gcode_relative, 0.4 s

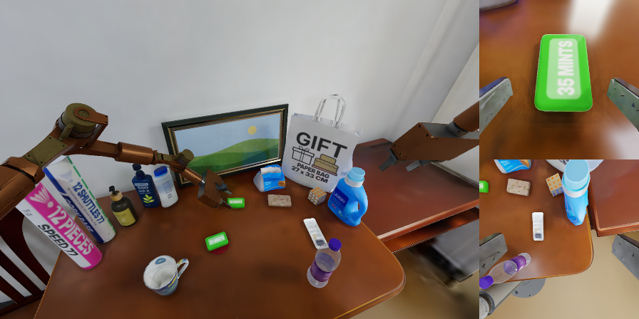R 496 -446 362, 31 16 -94, 13 -98 -13, 84. L 667 51 34, 2 -70 -71, -100 -3 0, 74. Base. Camera 71 2 716, 79 0 -61, 0 -100 0

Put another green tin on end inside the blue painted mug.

T1 G91 G1 X0.0 Y0.0 Z0.0 A0.0 B0.0 C0.0 S83.6
T2 G91 G1 X0.3 Y0.0 Z-4.5 A0.0 B0.0 C0.0 S74.0
